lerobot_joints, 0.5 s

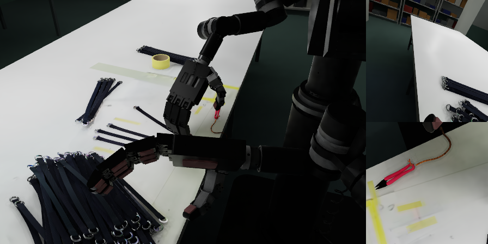R joints 141 -82 -151 -66 69 48 -31, 360 -87 79, -64 43 -64, 72 4 -69, 104, tips -36 85 166, 35 195 214, 32 218 187, 29 241 160. L joints 95 61 138 119 76 -68 147, 282 479 209, 57 -2 -82, -53 -77 -35, 122, tips -34 -91 164, 69 -223 214, 66 -250 188, 62 -267 155. Camera 134 862 704, 26 -78 -57, -95 -32 0
{"right_j1.pos": 141.3, "right_j2.pos": -81.8, "right_j3.pos": -151.0, "right_j4.pos": -66.1, "right_j5.pos": 69.0, "right_j6.pos": 47.6, "right_j7.pos": -31.1, "right_grip.pos": 89, "right_thumb_x.pos": -36.2, "right_thumb_y.pos": 85.2, "right_thumb_z.pos": 165.9, "right_index_x.pos": 34.9, "right_index_y.pos": 194.8, "right_index_z.pos": 214.4, "right_middle_x.pos": 32.1, "right_middle_y.pos": 217.7, "right_middle_z.pos": 187.0, "right_ring_x.pos": 29.5, "right_ring_y.pos": 241.5, "right_ring_z.pos": 160.3, "left_j1.pos": 94.6, "left_j2.pos": 61.3, "left_j3.pos": 138.1, "left_j4.pos": 119.4, "left_j5.pos": 76.5, "left_j6.pos": -68.3, "left_j7.pos": 147.2, "left_grip.pos": 100, "left_thumb_x.pos": -34.5, "left_thumb_y.pos": -91.0, "left_thumb_z.pos": 164.2, "left_index_x.pos": 68.8, "left_index_y.pos": -223.0, "left_index_z.pos": 214.2, "left_middle_x.pos": 65.9, "left_middle_y.pos": -249.9, "left_middle_z.pos": 188.4, "left_ring_x.pos": 61.7, "left_ring_y.pos": -267.2, "left_ring_z.pos": 155.2}

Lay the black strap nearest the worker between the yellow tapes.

{"right_j1.pos": 141.1, "right_j2.pos": -83.8, "right_j3.pos": -143.2, "right_j4.pos": -71.2, "right_j5.pos": 60.4, "right_j6.pos": 55.7, "right_j7.pos": -24.0, "right_grip.pos": 89, "right_thumb_x.pos": -35.7, "right_thumb_y.pos": 85.3, "right_thumb_z.pos": 166.2, "right_index_x.pos": 35.2, "right_index_y.pos": 195.0, "right_index_z.pos": 214.6, "right_middle_x.pos": 30.8, "right_middle_y.pos": 221.4, "right_middle_z.pos": 190.3, "right_ring_x.pos": 29.3, "right_ring_y.pos": 240.6, "right_ring_z.pos": 159.7, "left_j1.pos": 94.6, "left_j2.pos": 61.3, "left_j3.pos": 138.1, "left_j4.pos": 119.4, "left_j5.pos": 76.5, "left_j6.pos": -68.3, "left_j7.pos": 147.2, "left_grip.pos": 100, "left_thumb_x.pos": -34.3, "left_thumb_y.pos": -91.2, "left_thumb_z.pos": 164.0, "left_index_x.pos": 68.8, "left_index_y.pos": -223.0, "left_index_z.pos": 214.2, "left_middle_x.pos": 65.1, "left_middle_y.pos": -249.7, "left_middle_z.pos": 188.3, "left_ring_x.pos": 60.9, "left_ring_y.pos": -267.0, "left_ring_z.pos": 155.2}
